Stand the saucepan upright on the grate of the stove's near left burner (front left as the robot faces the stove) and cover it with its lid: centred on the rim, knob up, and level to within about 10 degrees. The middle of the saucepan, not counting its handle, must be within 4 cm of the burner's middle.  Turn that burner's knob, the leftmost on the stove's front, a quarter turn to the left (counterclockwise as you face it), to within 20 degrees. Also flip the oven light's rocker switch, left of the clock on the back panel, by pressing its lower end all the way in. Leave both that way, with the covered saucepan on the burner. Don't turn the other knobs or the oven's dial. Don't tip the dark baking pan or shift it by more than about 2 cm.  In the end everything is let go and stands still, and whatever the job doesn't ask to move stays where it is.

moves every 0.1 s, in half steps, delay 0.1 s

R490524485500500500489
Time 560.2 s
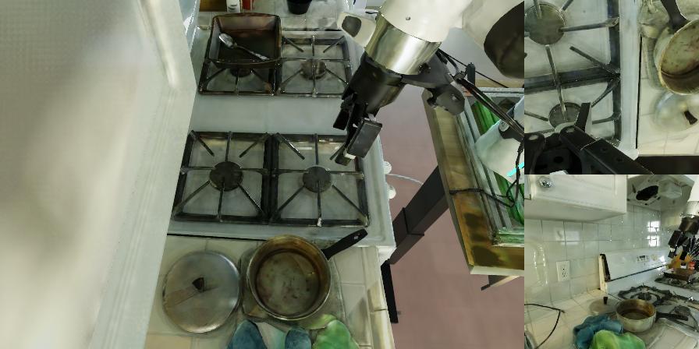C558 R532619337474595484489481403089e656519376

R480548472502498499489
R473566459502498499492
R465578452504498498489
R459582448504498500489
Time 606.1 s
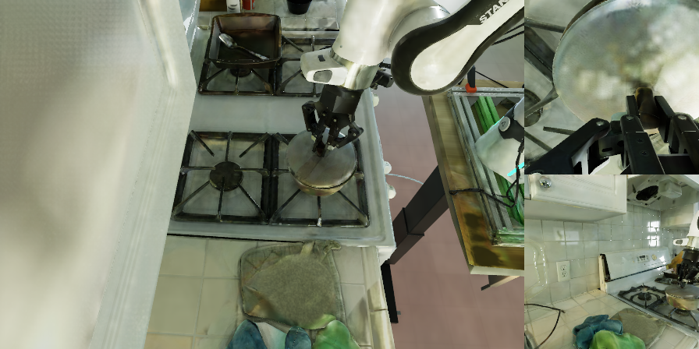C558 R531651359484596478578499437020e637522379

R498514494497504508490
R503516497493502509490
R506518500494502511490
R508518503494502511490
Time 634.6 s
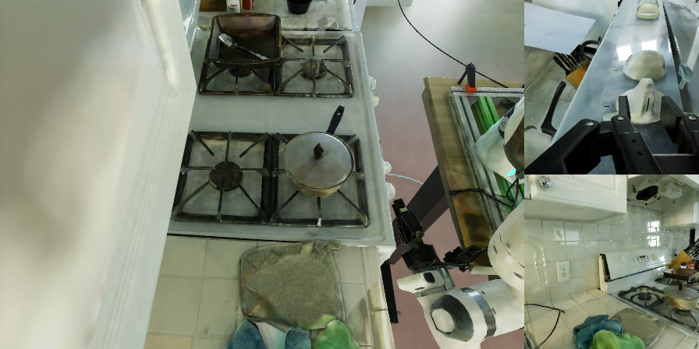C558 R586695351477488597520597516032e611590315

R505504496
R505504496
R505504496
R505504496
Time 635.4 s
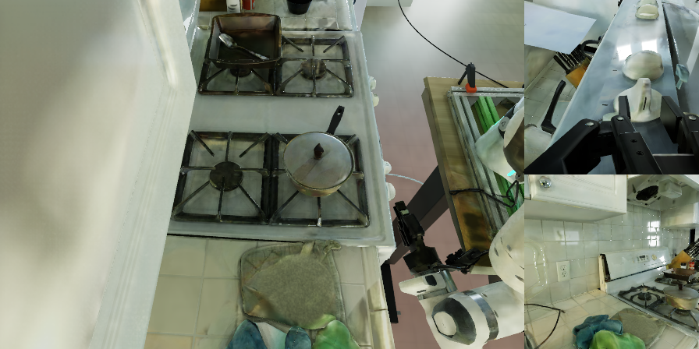C558 R586695351477488597520597516032e611590315

hold
hold
hold
hold
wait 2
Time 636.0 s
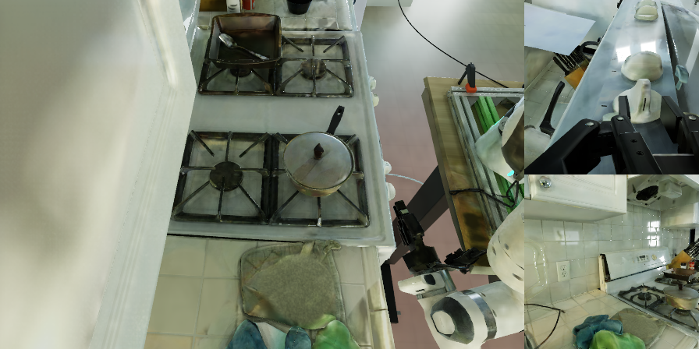C558 R586696351478488597520597516032e611590316

hold
hold
hold
hold
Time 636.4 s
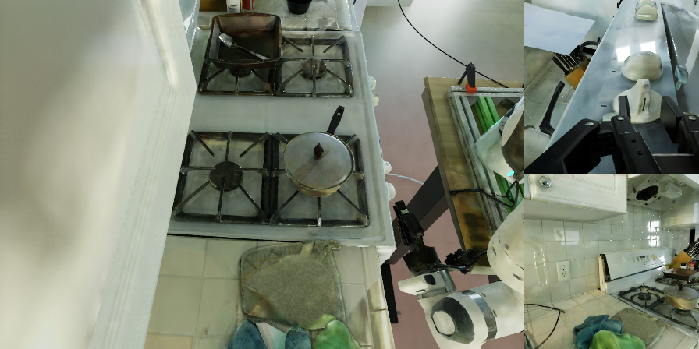C558 R586696351478488597520597516032e611590316

done
